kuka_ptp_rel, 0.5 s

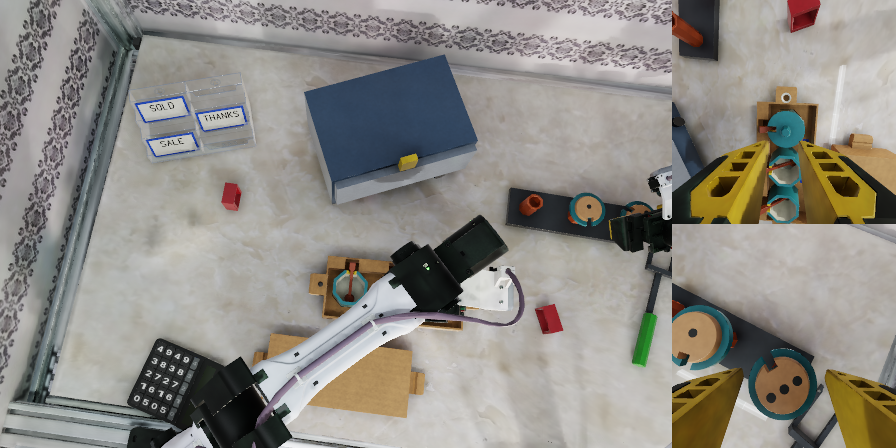R joints -18 123 94 -39 -20 -38, 485 -406 63, 44 20 -87, 41 -91 -1, 79. L joints -48 124 113 -61 11 38, 309 -77 122, 7 -33 -94, -100 -7 -5, 27. Camera 188 83 946, 24 3 -97, 13 -99 0

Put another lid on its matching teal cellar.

R: GRIP(38.8)
L: PTP_REL {A1 0.02, A2 0.02, A3 0.29, A4 -0.29, A5 0.01, A6 0.02}
L: GRIP(27.4)
